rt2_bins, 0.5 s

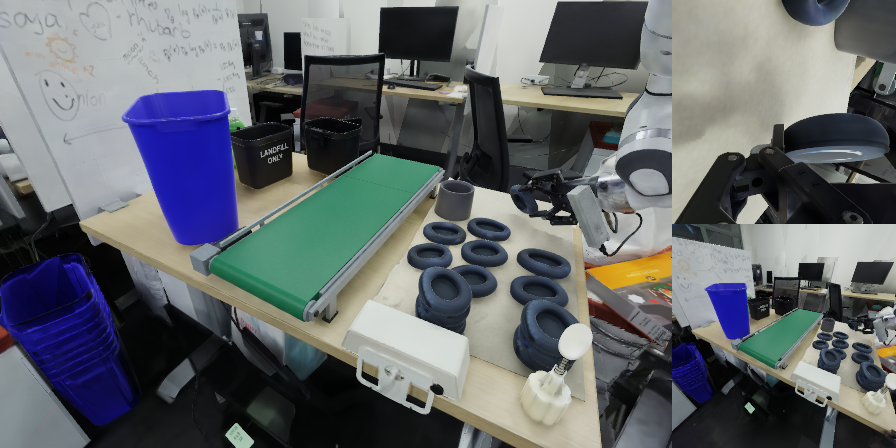R 563 -331 66, 86 6 -51, 48 30 83, 74. Camera 180 481 465, 72 -45 -53, -53 -85 0

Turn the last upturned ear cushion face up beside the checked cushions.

0 119 133 132 194 132 95 98
